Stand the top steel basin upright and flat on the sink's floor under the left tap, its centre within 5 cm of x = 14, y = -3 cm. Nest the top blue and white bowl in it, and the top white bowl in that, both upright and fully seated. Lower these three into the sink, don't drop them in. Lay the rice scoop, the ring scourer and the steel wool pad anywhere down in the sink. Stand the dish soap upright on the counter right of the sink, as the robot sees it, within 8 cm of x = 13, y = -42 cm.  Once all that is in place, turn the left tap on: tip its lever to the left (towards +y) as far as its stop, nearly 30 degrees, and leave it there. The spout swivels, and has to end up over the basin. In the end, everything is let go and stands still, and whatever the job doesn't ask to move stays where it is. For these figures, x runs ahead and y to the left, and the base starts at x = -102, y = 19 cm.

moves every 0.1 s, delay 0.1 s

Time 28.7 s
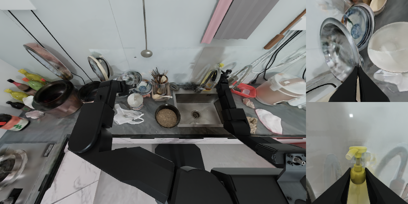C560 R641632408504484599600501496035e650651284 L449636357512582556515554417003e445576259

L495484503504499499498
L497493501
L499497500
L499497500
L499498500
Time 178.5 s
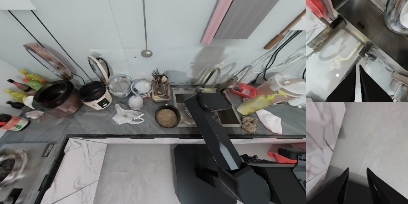C560 R776823232531594512534500406044e738704219 L629654359520547586421560485008e558587299

L490508516508501510492
L491513515505501509492
L496511512504501507500e499518508
L500511510503501505500e498522508
L502513508501501501500
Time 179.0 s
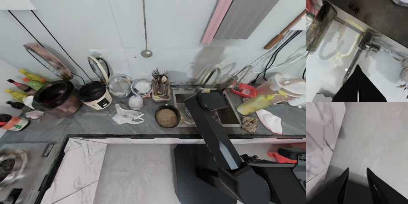C560 R776823232531594512534500406044e738704219 L625653366515538591412548495000e558589300

L498509509501500502500
L498507509502500502500
L498509508502500502500e498515505
L500511507501500503500e498518506
L501513505
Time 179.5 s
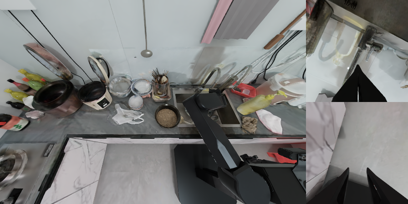C560 R776823232531594512534500406044e738704219 L624654370514534593410544498000e558593302

L500507504
L500504503
L501505501
L501505501
L501505501
L501505501
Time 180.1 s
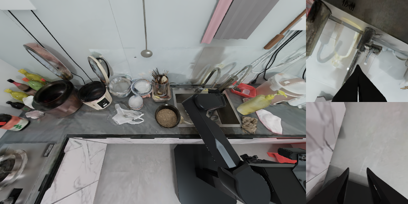C560 R776823232531594512534500406044e738704219 L623656371514535593410543497000e558596303

L501505500
L501503500
hold
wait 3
L501503503
L502503506501501500500
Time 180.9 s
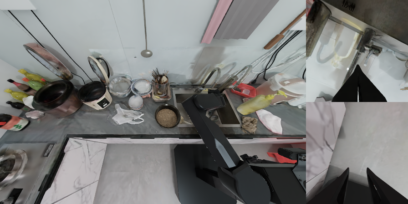C560 R776823232531594512534500406044e738704219 L624657371514535593410544497000e558597303

L504506513
L506509517
L505510518
L502509517e507513507
L497507510e499512503
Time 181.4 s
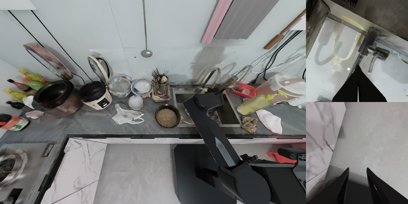C560 R776823232531594512534500406044e738704219 L625658378515534593410544499000e561599305

L494506502
L491503497
L488502496
L484504495
L484505495
